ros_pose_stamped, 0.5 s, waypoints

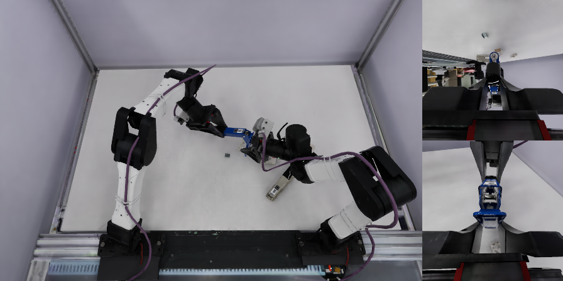R 306 -63 99, 45 86 -26, 89 -45 7, 37. L 346 19 127, -25 -56 -79, 88 -47 5, 28. Camera -167 28 963, 50 3 -87, 0 -100 -3
right_pose: {position: {x: 0.3060, y: -0.0629, z: 0.0987}, orientation: {x: -0.664, y: -0.435, z: -0.531, w: 0.296}}
right_gripper: {position: 0.0368}
left_pose: {position: {x: 0.3455, y: 0.0187, z: 0.1271}, orientation: {x: 0.814, y: 0.480, z: -0.267, w: 0.189}}
left_gripper: {position: 0.0275}

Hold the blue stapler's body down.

right_pose: {position: {x: 0.3204, y: -0.0601, z: 0.1435}, orientation: {x: -0.599, y: -0.397, z: -0.618, w: 0.318}}
right_gripper: {position: 0.0000}
left_pose: {position: {x: 0.3432, y: -0.0203, z: 0.1416}, orientation: {x: 0.784, y: 0.431, z: -0.361, w: 0.264}}
left_gripper: {position: 0.0000}
